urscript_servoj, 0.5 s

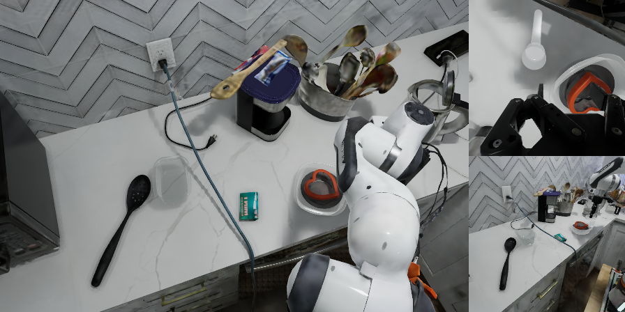R joints -27 2 -25 -119 11 122 -73, 365 -423 117, 8 5 -100, -25 97 3, 71. Camera 68 146 1138, 44 -23 -87, -46 -89 0
servoj([-0.4791, 0.0333, -0.4338, -2.0748, 0.1894, 2.1237, -1.2738])
rq_move(49)

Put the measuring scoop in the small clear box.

servoj([-0.5056, 0.1619, -0.4660, -1.9206, 0.1343, 2.0713, -1.2061])
rq_move(51)
